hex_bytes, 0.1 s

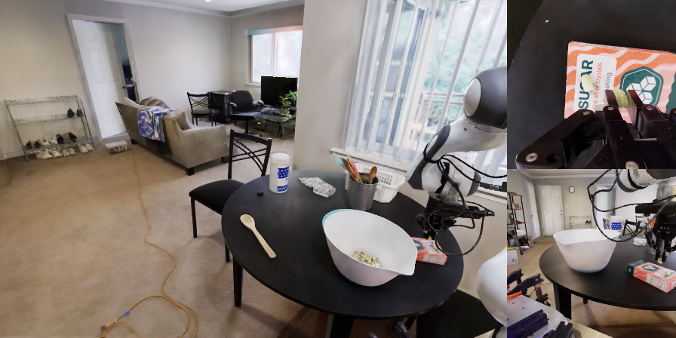R 677 612 750, 1 100 -3, -99 1 13, 16. Camera 706, 0 41 91, 100 -1 0

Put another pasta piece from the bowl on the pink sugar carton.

7FD8018137F38007F2D00
